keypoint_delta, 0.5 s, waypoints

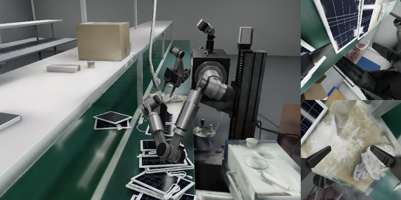R 127 609 1829, -30 95 6, -52 -22 83, 92. L 111 642 1359, 46 57 68, 9 -79 60, 92. Camera 728, 0 34 94, 100 0 0

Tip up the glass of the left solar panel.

R502501500 L503536508497500503501499501
